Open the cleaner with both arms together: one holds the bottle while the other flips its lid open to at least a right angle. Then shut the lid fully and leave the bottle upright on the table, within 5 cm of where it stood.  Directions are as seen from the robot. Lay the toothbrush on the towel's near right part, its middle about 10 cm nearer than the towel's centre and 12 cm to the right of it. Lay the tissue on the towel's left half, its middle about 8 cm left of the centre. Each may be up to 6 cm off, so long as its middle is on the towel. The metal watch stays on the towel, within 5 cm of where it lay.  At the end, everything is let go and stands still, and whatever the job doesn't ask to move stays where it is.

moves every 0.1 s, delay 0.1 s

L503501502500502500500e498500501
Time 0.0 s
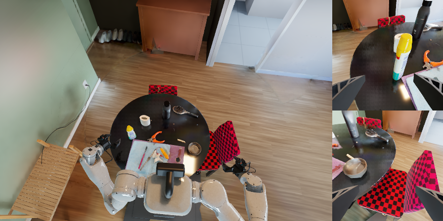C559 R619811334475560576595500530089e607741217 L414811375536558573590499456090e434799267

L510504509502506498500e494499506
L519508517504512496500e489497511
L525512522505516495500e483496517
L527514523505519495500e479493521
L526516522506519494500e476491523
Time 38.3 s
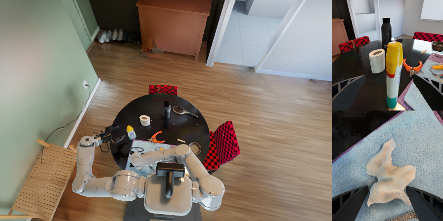C559 R456858343491596526575489566067e536771329 L424818389579534552555500416089e396767285

hold
hold
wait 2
R502487497
R503475494
R502462491500500501516
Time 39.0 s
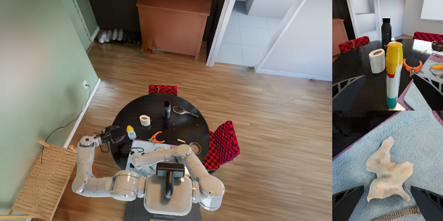C559 R457855342491596526574489566074e537771329 L424818389579534552555500416089e396767285

R503457490500500501516
R501462492500500501509
R501469494e501477512
R501484497e500481510
R500494502
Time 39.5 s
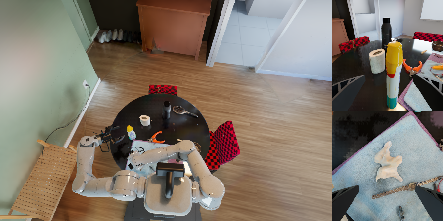C559 R458838337491596525575490565089e540765334 L424818389579534552555500416089e396767285

hold
hold
hold
hold
hold
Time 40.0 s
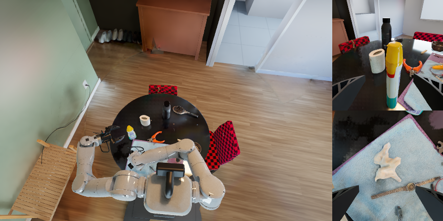C559 R458837337491596526575490566089e540763335 L424818389579534552555500416089e396767285

hold
hold
hold
hold
hold
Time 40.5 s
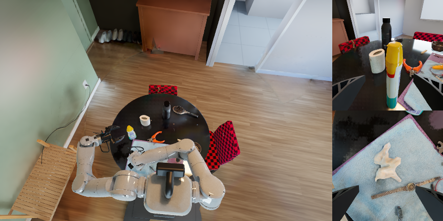C559 R458837337491596526575490566089e540763335 L424818389579534552555500416089e396767285

hold
hold
hold
hold
hold
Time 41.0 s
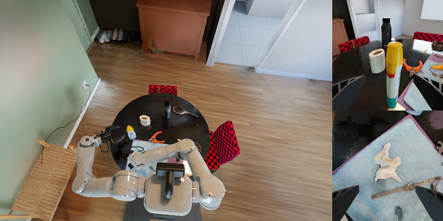C559 R458837337491596526575490566089e540763335 L424818389579534552555500416089e396767285

done
